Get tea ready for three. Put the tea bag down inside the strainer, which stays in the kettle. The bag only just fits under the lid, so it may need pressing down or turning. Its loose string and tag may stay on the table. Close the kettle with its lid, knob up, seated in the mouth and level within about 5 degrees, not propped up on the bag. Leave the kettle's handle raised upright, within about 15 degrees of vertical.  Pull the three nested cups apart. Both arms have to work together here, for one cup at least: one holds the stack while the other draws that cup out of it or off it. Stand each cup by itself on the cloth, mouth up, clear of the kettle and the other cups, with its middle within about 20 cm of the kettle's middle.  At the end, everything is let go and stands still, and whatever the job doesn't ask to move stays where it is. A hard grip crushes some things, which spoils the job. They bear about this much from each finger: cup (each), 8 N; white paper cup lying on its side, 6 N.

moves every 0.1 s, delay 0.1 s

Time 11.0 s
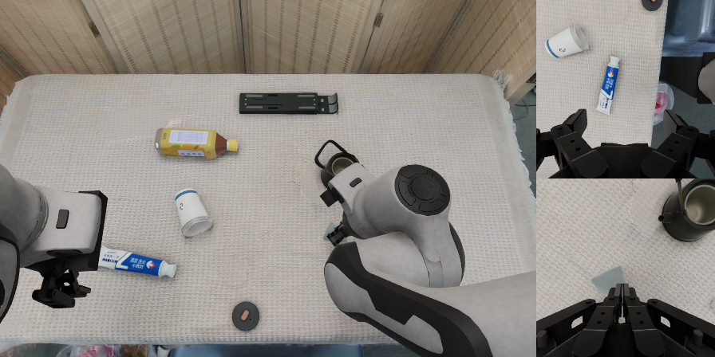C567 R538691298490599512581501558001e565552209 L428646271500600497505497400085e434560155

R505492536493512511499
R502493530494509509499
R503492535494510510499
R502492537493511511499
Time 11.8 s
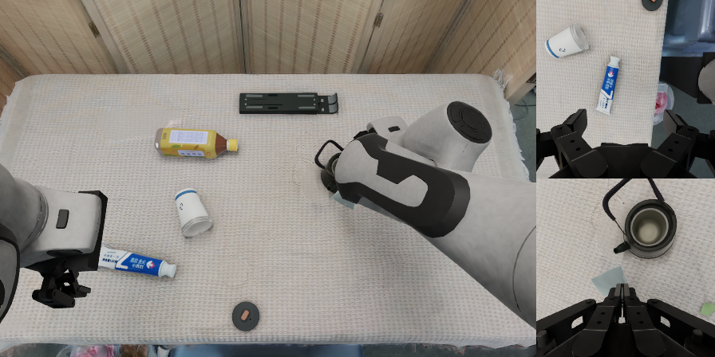C567 R545687317477597507593520531001e555554222 L428646271500600497505497400085e434560155

R500492538494509511499
R501492539493510512499
R499492534494508511499
R499494535494508511499
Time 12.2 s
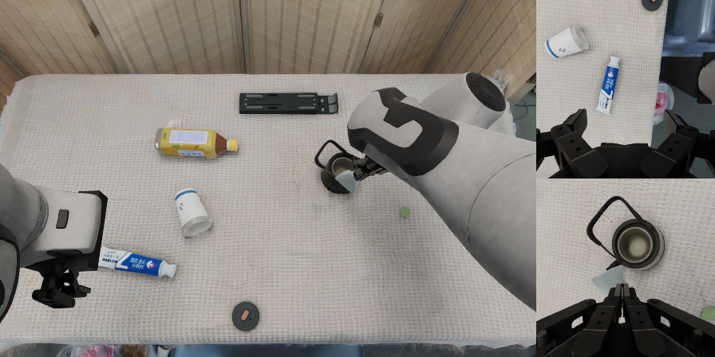C567 R548686326470595504594529516001e547557230 L428646271500600497505497400085e434560155

R495497533494508511499
R492499531494508512499
R490499527495506510499
R488502522497504508499
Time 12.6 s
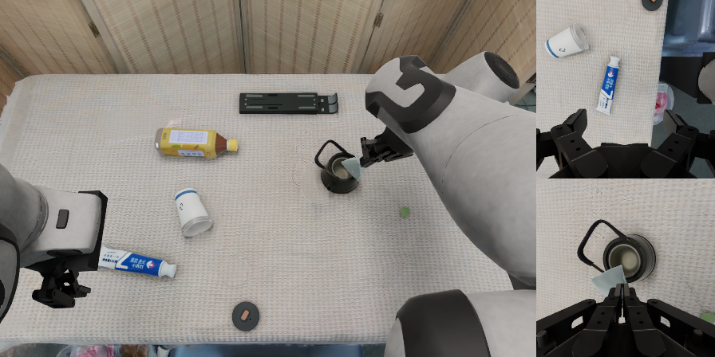C567 R552686334465594502594535504001e542561238 L428646271500600497505497400085e434560155

R485503517498502507499
R482503514499500507499
R482502512500500507499
R483501512500500507499
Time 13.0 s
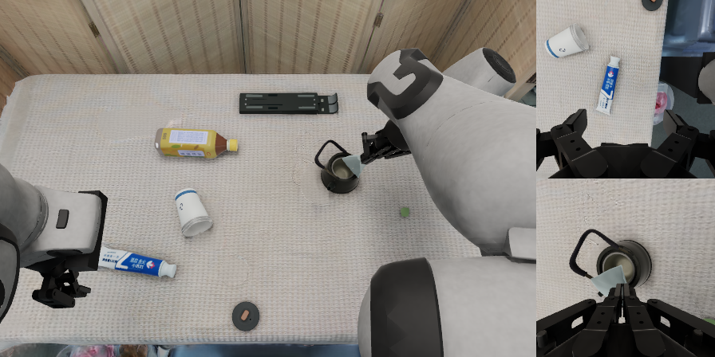C567 R553689337464593500593536500001e540565243 L428646271500600497505497400085e434560155

R483500512501500508499
R484499512501499508499
R483497511501499508499
R483494510502498507499
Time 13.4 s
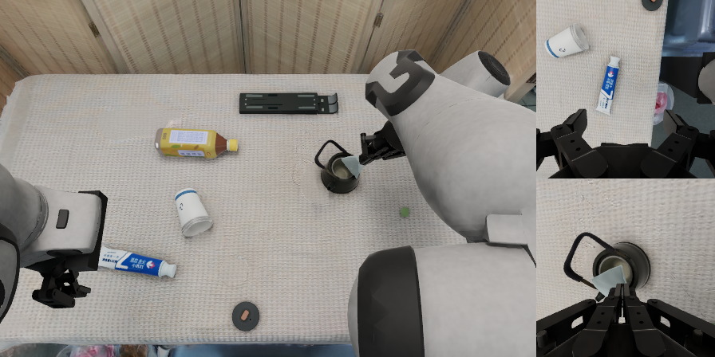C567 R553692338464593500593536497001e539567246 L428646271500600497505497400085e434560155

R482492509502498507499
R482490509502497507499
R482489509502497507499
R482489508502497507499
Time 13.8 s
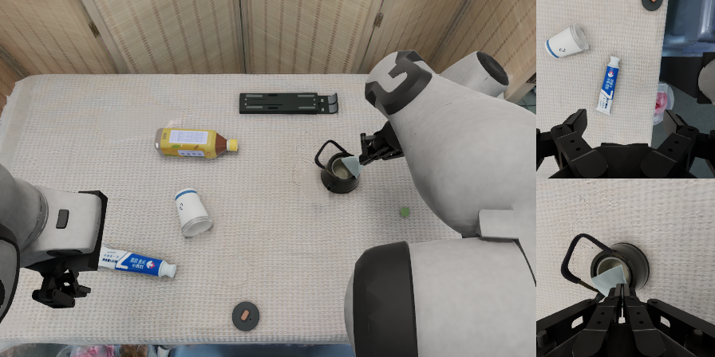C567 R553693338463593499593537497001e539568247 L428646271500600497505497400085e434560155

R485491507503498506499
R491494504502498504499
R496497501501499502499
hold
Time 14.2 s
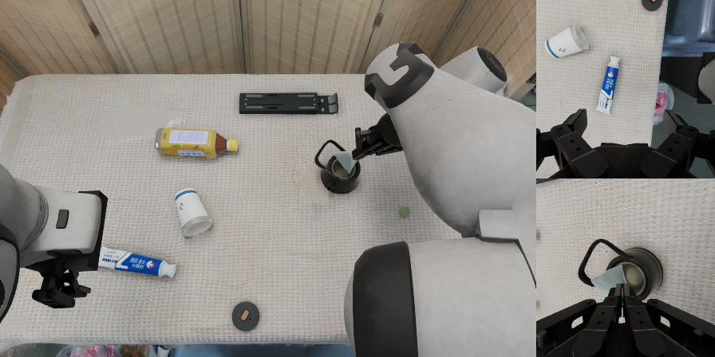C567 R549691340459591500591541499001e539568247 L428646271500600497505497400085e434560155

hold
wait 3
R499503499
R499507498
R499510497
